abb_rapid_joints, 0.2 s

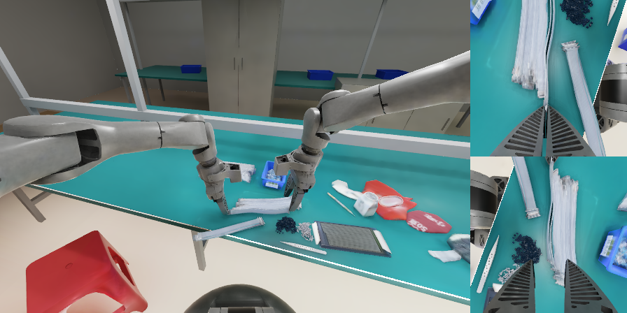R joints 41 -41 -132 -101 44 -37 43, 391 -187 73, 8 8 -99, 99 5 9, 59. L joints -8 33 94 -89 -26 54 -54, 389 56 21, 1 -20 -98, -100 -6 1, 2. Base. Camera -116 24 604, 84 -1 -55, -1 -100 0
T_ROB_R: MoveAbsJ [41.2,-41.0,-132.5,-100.6,44.2,-36.5,42.6], vmax, fine, tool0;
T_ROB_R: g_MoveTo 58.9;
T_ROB_L: MoveAbsJ [-7.6,32.8,93.6,-88.9,-25.9,53.9,-54.2], vmax, fine, tool0;
T_ROB_L: g_MoveTo 2.3;
Set_base [0.0,0.0,0.0];

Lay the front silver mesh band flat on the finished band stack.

T_ROB_R: MoveAbsJ [40.9,-39.5,-132.2,-98.8,44.5,-36.5,44.3], vmax, fine, tool0;
T_ROB_R: g_MoveTo 59.7;
T_ROB_L: MoveAbsJ [-7.8,33.3,93.6,-90.7,-25.9,55.2,-53.7], vmax, fine, tool0;
T_ROB_L: g_MoveTo 0.0;
